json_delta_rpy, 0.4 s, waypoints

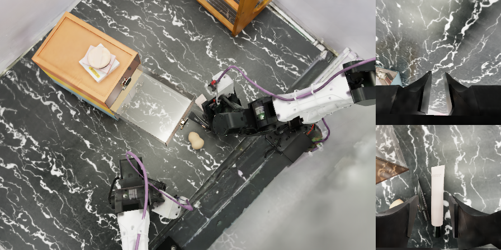R 204 -148 58, 76 0 -65, -14 -98 -16, 56. L 195 165 90, 2 -17 -98, -44 88 -16, 22. Camera 46 119 1264, 14 -15 -98, -71 -70 0

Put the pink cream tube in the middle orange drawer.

{"right": {"position": {"x": 0.7, "y": -0.1, "z": -6.8}, "grip": 0.46}, "left": {"position": {"x": 0.0, "y": -0.3, "z": 0.1}, "grip": 0.24}}
